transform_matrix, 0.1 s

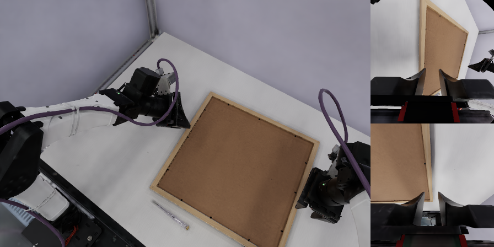R 393 -227 90, 12 -1 -99, 3 -100 1, 40. L 411 193 90, 58 -47 -66, 14 -75 65, 40. Camera 137 -6 756, 37 26 -89, 57 -82 0
right matrix: 0.992 0.029 0.119 0.393 0.030 -0.999 -0.009 -0.227 0.119 0.013 -0.993 0.090; gripper: 0.040
left matrix: 0.799 0.141 0.585 0.411 0.473 -0.748 -0.466 0.193 0.371 0.649 -0.664 0.090; gripper: 0.040

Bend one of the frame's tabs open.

right matrix: 0.994 0.058 0.094 0.397 0.058 -0.998 0.001 -0.222 0.094 0.004 -0.996 0.048
left matrix: 0.858 0.158 0.488 0.385 0.370 -0.850 -0.375 0.192 0.356 0.503 -0.788 0.097
